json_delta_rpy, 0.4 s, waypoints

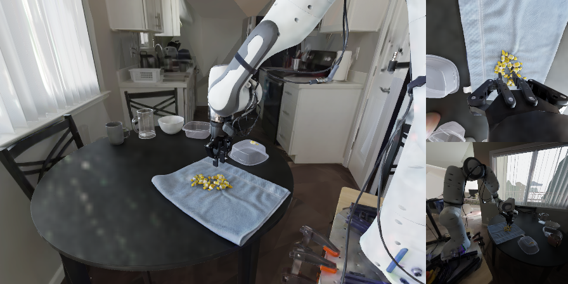R 544 -56 97, 1 1 -100, 13 99 1, 35. Camera 150 561 496, 52 -76 -40, -82 -57 1

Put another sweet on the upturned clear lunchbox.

{"arm": {"position": {"x": 65.3, "y": -6.6, "z": -4.2}, "rotation": {"roll": -0.6, "pitch": 0.7, "yaw": -34.5}}}
